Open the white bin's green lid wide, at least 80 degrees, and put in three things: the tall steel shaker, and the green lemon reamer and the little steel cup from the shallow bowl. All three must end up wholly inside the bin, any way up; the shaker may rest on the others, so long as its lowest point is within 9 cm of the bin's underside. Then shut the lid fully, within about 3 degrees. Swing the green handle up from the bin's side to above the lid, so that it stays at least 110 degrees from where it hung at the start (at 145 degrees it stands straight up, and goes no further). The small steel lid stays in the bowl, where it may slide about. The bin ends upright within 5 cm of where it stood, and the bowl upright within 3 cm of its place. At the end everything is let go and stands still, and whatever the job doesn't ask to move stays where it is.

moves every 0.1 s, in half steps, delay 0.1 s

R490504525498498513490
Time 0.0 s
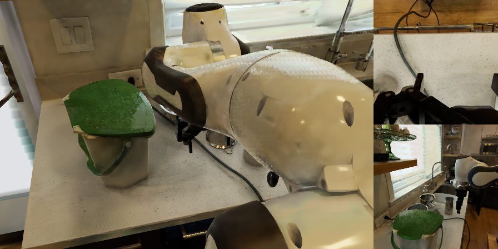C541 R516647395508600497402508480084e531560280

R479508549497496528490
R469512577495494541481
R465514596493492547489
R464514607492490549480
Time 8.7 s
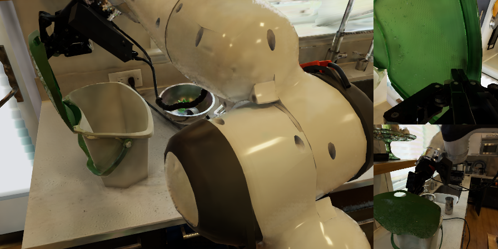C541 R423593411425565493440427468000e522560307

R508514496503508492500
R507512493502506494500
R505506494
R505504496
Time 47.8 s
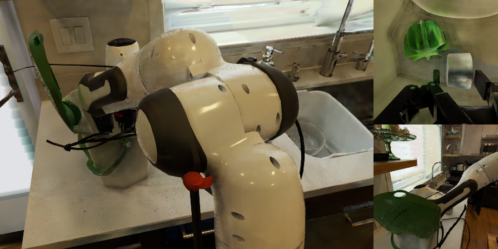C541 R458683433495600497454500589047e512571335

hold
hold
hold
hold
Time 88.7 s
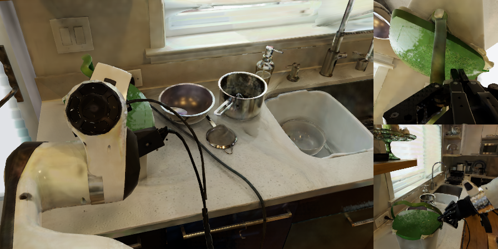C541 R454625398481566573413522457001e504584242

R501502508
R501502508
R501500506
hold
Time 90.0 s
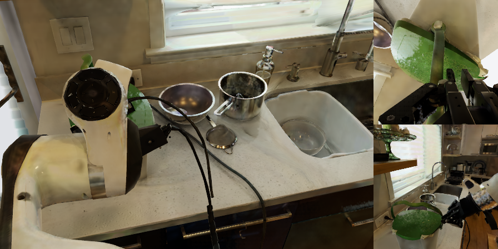C541 R456625393483572567414522454012e505587239

R531494451492508497518
R533494455491508496534
R530490458490508497525
R519492467493506500517
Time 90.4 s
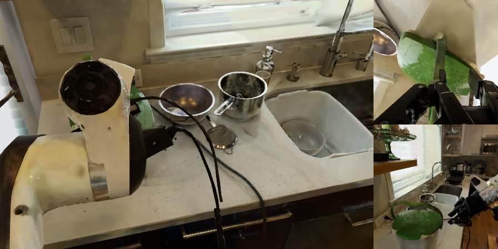C541 R461623387486576564414523455035e506591234

R515490469493506500526
R513488468491506499518
R515486466490506497535
R516482465490506497527
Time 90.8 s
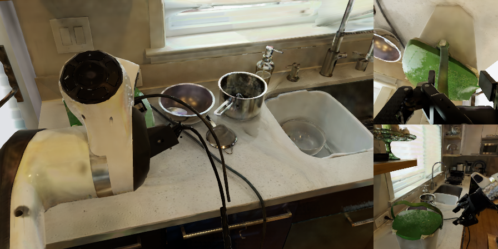C541 R464622384489579561414522455061e507593233

R510486473493506500518
R504492481497504500510
R501498486
R501502488
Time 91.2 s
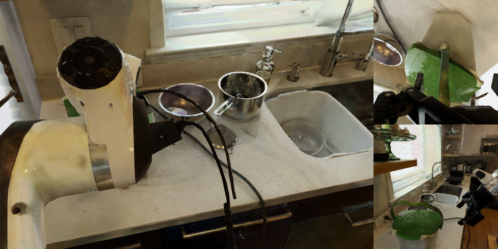C541 R465619382490581558414522455084e507593232

R501502488
R500502490
R500502490
R499502492
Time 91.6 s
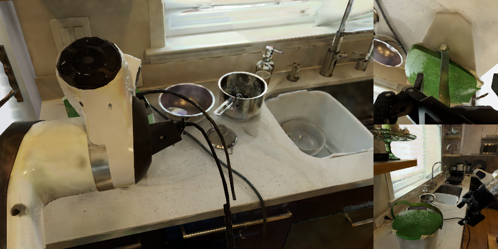C541 R466619381491581558413522455084e507594232

R499502494
R498504496
R500504497
R500506500
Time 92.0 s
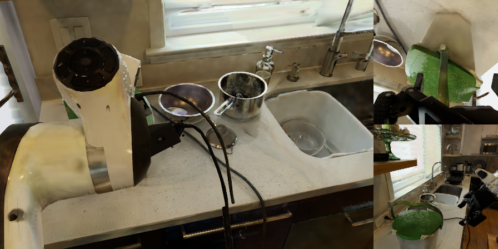C541 R465619380491581558413522456084e508594231

R502504501
hold
hold
hold
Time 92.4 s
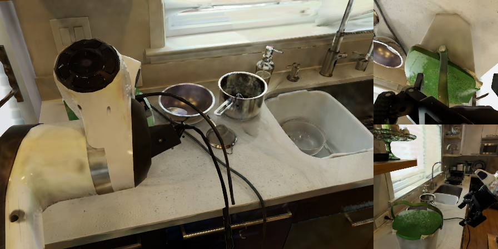C541 R465620380491581558413521456084e508594231

hold
hold
hold
hold
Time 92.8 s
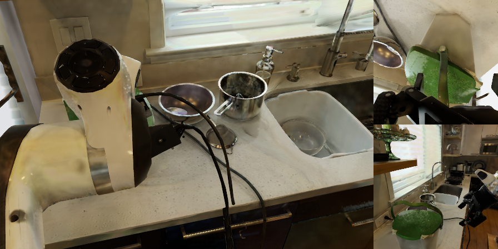C541 R465620380491581558413521456084e508594231

hold
hold
hold
hold
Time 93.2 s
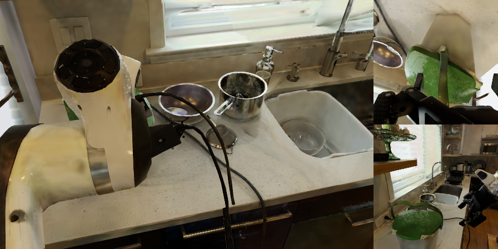C541 R465620380491581558413521456084e508594231

hold
hold
hold
hold
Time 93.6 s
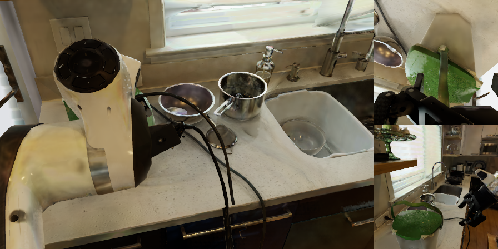C541 R465619380491581558413522456084e508594231

done
